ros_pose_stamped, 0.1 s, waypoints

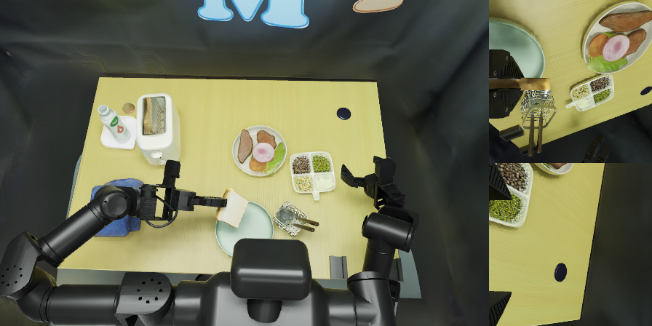R 481 -329 132, 78 24 -58, 29 -96 1, 108. L 304 126 185, 14 -75 -65, -32 -66 68, 11. Camera 14 31 1256, 37 2 -93, 3 -100 -1
right_pose: {position: {x: 0.4811, y: -0.3285, z: 0.1323}, orientation: {x: -0.878, y: -0.134, z: -0.455, w: 0.066}}
right_gripper: {position: 0.1078}
left_pose: {position: {x: 0.3043, y: 0.1261, z: 0.1853}, orientation: {x: 0.900, y: -0.121, z: 0.134, w: 0.397}}
left_gripper: {position: 0.0106}

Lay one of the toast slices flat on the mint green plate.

left_pose: {position: {x: 0.2637, y: 0.0695, z: 0.1172}, orientation: {x: 0.887, y: -0.151, z: 0.062, w: 0.432}}
left_gripper: {position: 0.0067}
